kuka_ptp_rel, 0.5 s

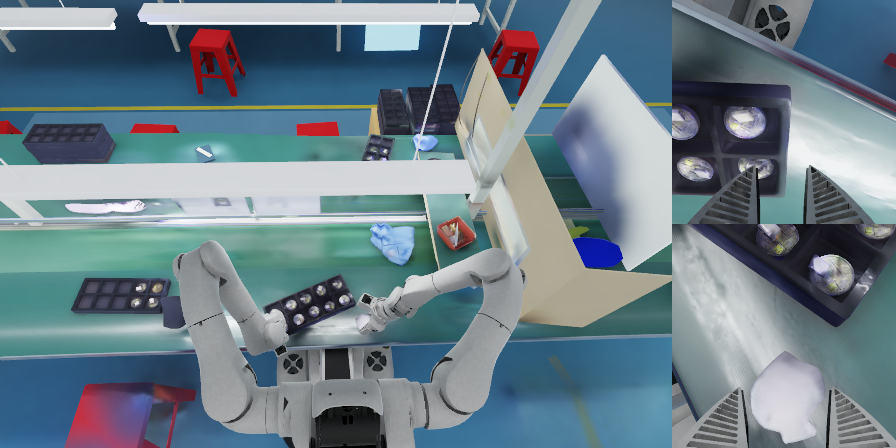R joints 25 -39 -153 -124 97 -20 -17, 367 -114 17, 14 25 -96, 87 -49 0, 72. L joints -30 23 166 -153 3 68 -27, 359 254 73, 41 19 -89, -43 90 -1, 41. Camera -106 37 1385, 57 -3 -82, -2 -100 2

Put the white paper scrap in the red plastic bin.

R: PTP_REL {A1 0.14, A2 -0.13, A3 0.00, A4 -0.36, A5 -0.02, A6 0.07, A7 -0.32}
R: GRIP(72.4)
L: GRIP(40.4)
